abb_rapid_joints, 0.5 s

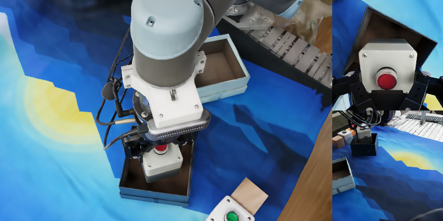R joints 6 -74 87 -102 -90 -48, 569 170 116, 1 -1 -100, 83 -56 1, 76. Camera 780 327 755, -40 -28 -87, -62 79 3
MoveAbsJ [5.9,-74.1,86.7,-101.7,-89.8,-48.0], vmax, fine, tool0;
g_MoveTo 76.3;

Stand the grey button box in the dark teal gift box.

MoveAbsJ [5.9,-72.7,91.8,-108.1,-89.8,-47.9], vmax, fine, tool0;
g_MoveTo 36.0;
